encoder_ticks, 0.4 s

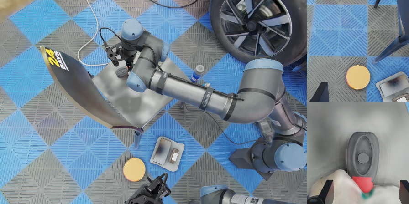R joints -67 -136 -48 -73 91 -55, 836 -22 526, 20 10 -97, 96 -24 17, 70. L joints -44 -53 -110 -84 71 40, 370 299 756, 49 3 -87, 3 -100 -2, 88. Camera 400 207 1383, 22 -21 -95, -70 -72 0
1286,500,1502,1215,3085,1425,70,1546,1444,794,1091,2857,2499,88

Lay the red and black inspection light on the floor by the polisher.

1296,476,1512,1232,3083,1430,70,1546,1444,794,1091,2857,2499,88
